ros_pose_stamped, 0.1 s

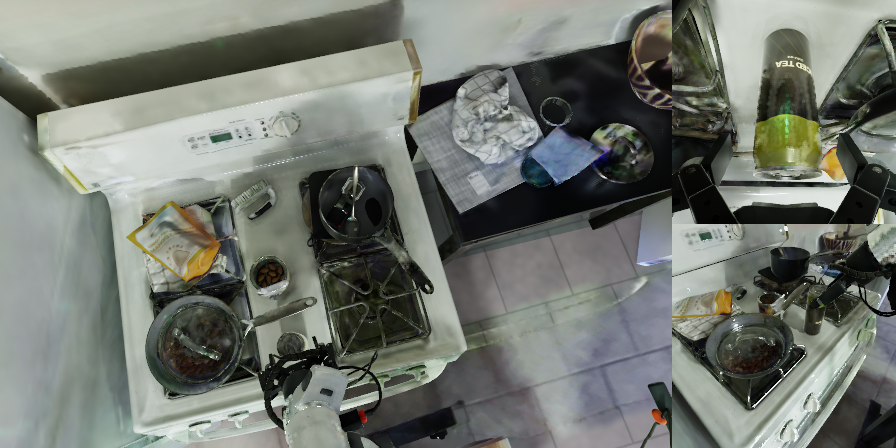R 483 138 125, 61 6 -79, -9 100 0, 88. Camera 458 55 1062, 26 -7 -96, -28 -96 0
pose: {position: {x: 0.4827, y: 0.1381, z: 0.1246}, orientation: {x: -0.042, y: 0.944, z: 0.015, w: 0.326}}
gripper: {position: 0.0882}

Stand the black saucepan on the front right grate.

pose: {position: {x: 0.4816, y: 0.1376, z: 0.1351}, orientation: {x: -0.043, y: 0.944, z: 0.015, w: 0.326}}
gripper: {position: 0.0879}
